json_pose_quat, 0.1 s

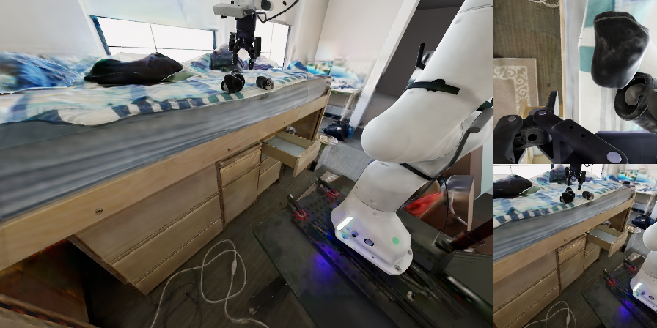R 592 90 53, 11 0 -99, 96 25 10, 88. Camera -48 488 111, 66 -46 -59, -54 -84 4
{"arm": {"position": [0.592, 0.090, 0.053], "rotation": [0.040, 0.612, 0.789, 0.034], "gripper": 0.088}}

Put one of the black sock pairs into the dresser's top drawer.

{"arm": {"position": [0.600, 0.102, 0.056], "rotation": [0.028, 0.606, 0.794, 0.029]}}
